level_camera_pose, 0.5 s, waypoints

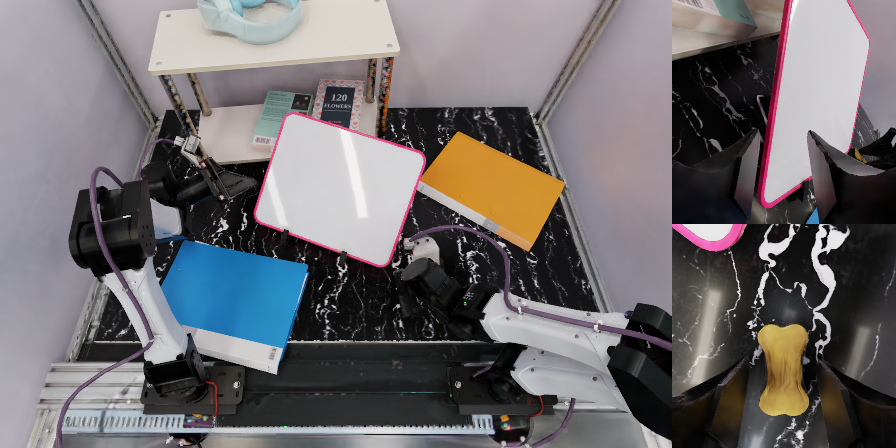R 162 831 307, -18 77 62, 96 0 27, 55. L -216 741 556, 81 5 58, 42 -74 -52, 40. Camera 854, -1 86 51, 100 1 0
R540708327482577562596500527055 L446685389581505558542426448040

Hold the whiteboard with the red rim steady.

R542691324483577562596500527056
